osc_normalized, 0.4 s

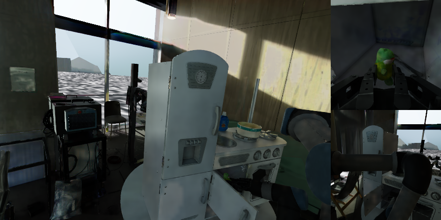R 512 -247 258, 95 9 -31, 8 -100 -5, 26. Camera 143 510 780, 78 -59 -21, -59 -80 8

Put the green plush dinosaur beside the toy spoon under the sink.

[-0.002, 0.004, 0.001, 0.004, 0.001, -0.002, 0.81]
